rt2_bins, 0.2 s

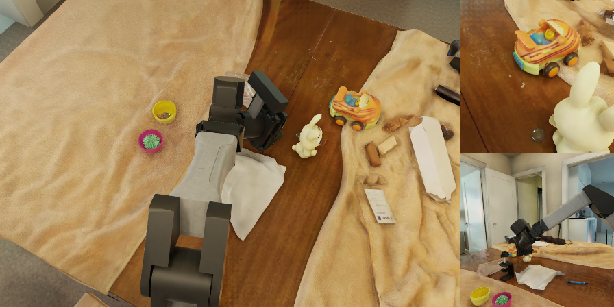R 552 127 68, 77 -43 -47, -46 -88 5, 26. Camera 142 -6 752, 40 25 -88, 53 -85 0

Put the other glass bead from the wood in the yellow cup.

0 149 121 127 120 111 131 165
